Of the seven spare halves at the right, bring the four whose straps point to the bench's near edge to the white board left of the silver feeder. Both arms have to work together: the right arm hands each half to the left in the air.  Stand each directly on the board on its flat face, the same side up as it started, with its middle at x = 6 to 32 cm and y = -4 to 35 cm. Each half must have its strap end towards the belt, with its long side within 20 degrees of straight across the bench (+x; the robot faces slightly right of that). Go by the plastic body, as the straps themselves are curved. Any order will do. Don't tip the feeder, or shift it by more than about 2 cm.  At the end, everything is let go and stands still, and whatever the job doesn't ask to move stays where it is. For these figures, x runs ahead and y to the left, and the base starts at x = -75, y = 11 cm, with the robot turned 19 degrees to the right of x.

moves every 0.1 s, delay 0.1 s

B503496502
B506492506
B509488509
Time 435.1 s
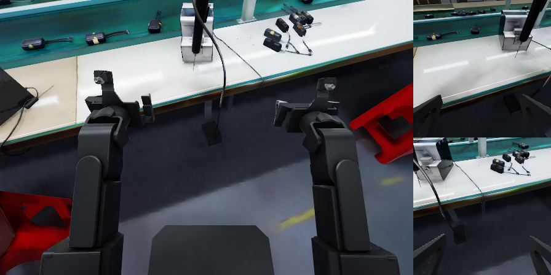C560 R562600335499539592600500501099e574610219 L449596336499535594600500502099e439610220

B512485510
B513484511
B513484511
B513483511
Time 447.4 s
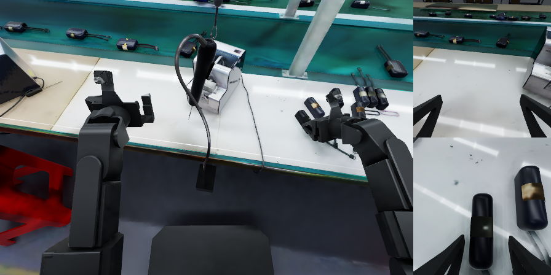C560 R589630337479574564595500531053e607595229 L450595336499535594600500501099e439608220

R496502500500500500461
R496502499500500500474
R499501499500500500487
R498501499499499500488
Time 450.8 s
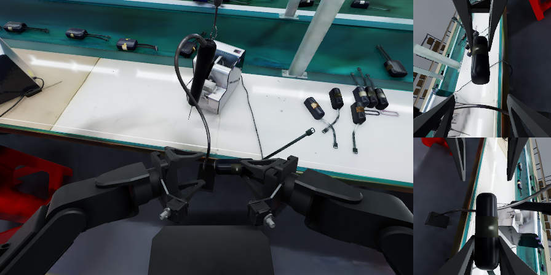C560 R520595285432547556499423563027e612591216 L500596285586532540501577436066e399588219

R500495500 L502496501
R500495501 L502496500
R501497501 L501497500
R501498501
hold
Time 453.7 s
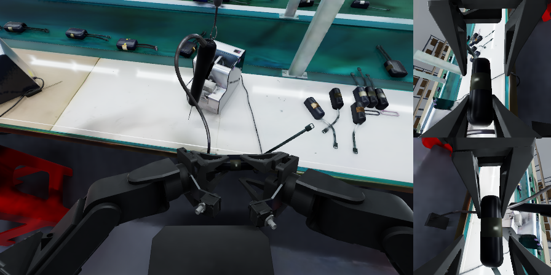C560 R520594284431547555499423563054e614590216 L513595287586530542504578437027e410597225

R506495497
R511492492
R520487486500501501500 L485500499
R523485480498502501500 L470501499
R533490490495506502500 L446505498
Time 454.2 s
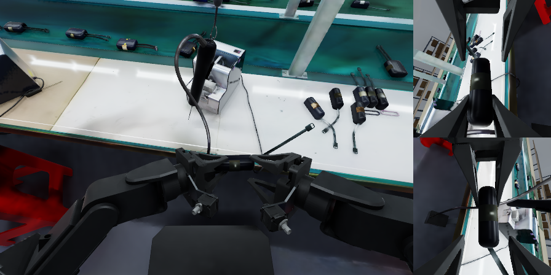C560 R527590281432547556500423564054e620584212 L509595287587528541505577437027e405592222

R539493502494510505500e528464477 L434503497
R543504516493513504500e523469482 L426504497500500504490
R542514522490513504500 L426504497500500503490
R541515529490515506500 L424505499500499503490
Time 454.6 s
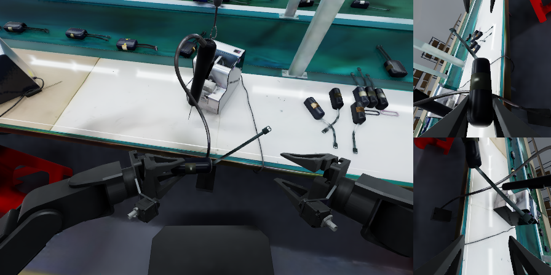C560 R541588285437546562517430569054e628574205 L483593285588526540505579438027e386574213

R542516528489516505500 L423510499498498504490
R542517526489516505500 L422510500498498505490
R541515527490516505500 L422509501499498504490
R541516526489516505500 L421510504495492501490
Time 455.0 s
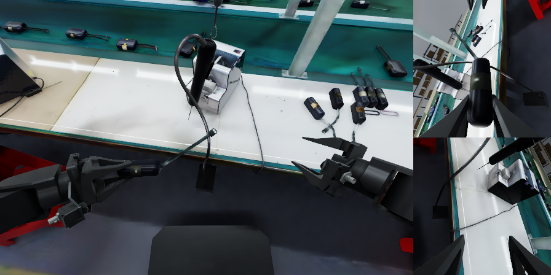C560 R555592296445549568537442572054e630571204 L455594283588526540504579438027e374551205

R541514526489516505500 L420511507490485497490
R540511528490516506500 L422511513488480495490
R540510529491516506500 L423511519487477494490
R539511529491516506500 L430509529487477493490
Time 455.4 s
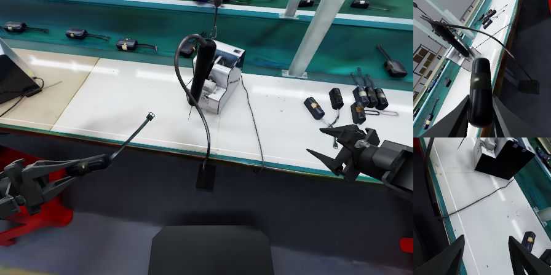C560 R569597305455555570557457570054e631571206 L426597287578525557530566431027e371540201

R539512529491516506500 L436510535486477492490
R538512530491516506500 L447510546488478493490
R537513530491516507500 L456505557490477493490
R535514532491516507500 L472506560489478491490
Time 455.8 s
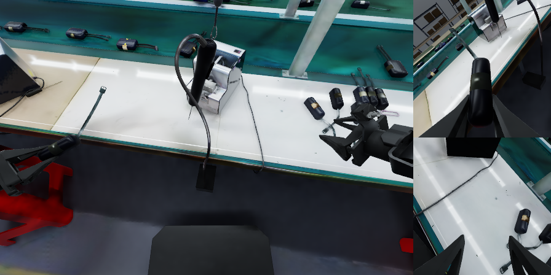C560 R583601316465561571574471561054e630573212 L406601303560529575561544434027e372543204

R533517532490516507500 L481508561489478490490
R528519534490515508500 L492510564489477489490
R526521534490515508500 L495511565489477489490
R521522533491514508500 L500510568490478488490
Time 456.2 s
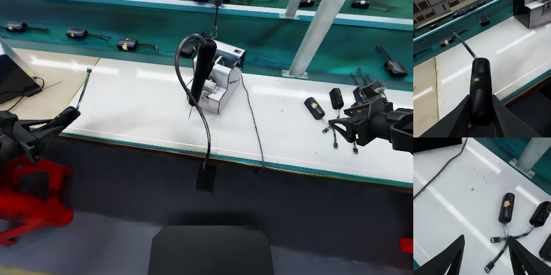C560 R596606330475568569587485547054e628576221 L400607326538539584584523451027e376558216

R517522531492512507500 L500512570490478488490
R510523528493510507500 L502516569491480489490
R506521526494509506500 L503519566491481489490
R500519521494507505500 L503520556494487492490
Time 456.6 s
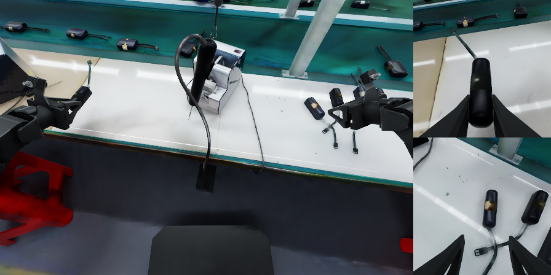C560 R602613341480572567594494534054e624580232 L399615351518549585597504477027e386573234

R497518519495506504500 L505519547498494495490
R496514515497504503500 L500518533498497499490
R496513511498502502500 L500515526
R497509505 L501507515
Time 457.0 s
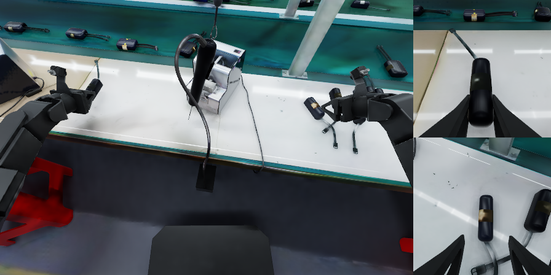C560 R601618347481574565596499529054e621582238 L400622364515550585599499484027e393578247

R497505503 L501500509
R497502501 L501495506
R497502501 L501494506
R497502501 L502494506
